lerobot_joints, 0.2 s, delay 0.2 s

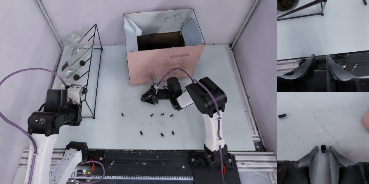R joints 28 122 47 56 -55 -15, 327 17 30, 10 98 -19, 99 -11 -1, 20. L joints -4 40 60 -77 1 3, 131 295 206, 55 -7 -83, -13 -99 0, 19. Camera -183 9 954, 51 3 -86, 2 -100 -3
{"right_j1.pos": 28.0, "right_j2.pos": 122.4, "right_j3.pos": 46.9, "right_j4.pos": 55.8, "right_j5.pos": -54.8, "right_j6.pos": -15.3, "right_grip.pos": 23, "left_j1.pos": -3.8, "left_j2.pos": 39.7, "left_j3.pos": 59.9, "left_j4.pos": -76.8, "left_j5.pos": 1.2, "left_j6.pos": 3.3, "left_grip.pos": 23}

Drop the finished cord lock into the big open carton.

{"right_j1.pos": 28.5, "right_j2.pos": 121.4, "right_j3.pos": 48.4, "right_j4.pos": 49.3, "right_j5.pos": -53.4, "right_j6.pos": -19.0, "right_grip.pos": 24, "left_j1.pos": -3.8, "left_j2.pos": 39.7, "left_j3.pos": 59.9, "left_j4.pos": -76.8, "left_j5.pos": 1.2, "left_j6.pos": 3.3, "left_grip.pos": 23}
